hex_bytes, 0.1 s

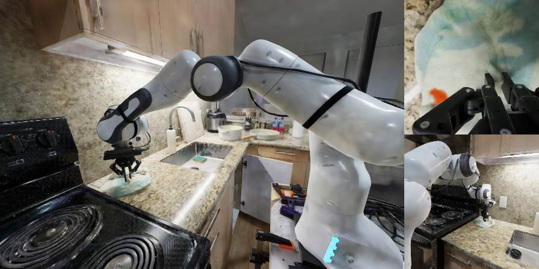R -364 362 622, -2 100 1, -92 -2 -40, 15. Camera 392, 0 24 97, 100 2 0

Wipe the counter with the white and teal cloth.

8417528018017FA7EBFFD
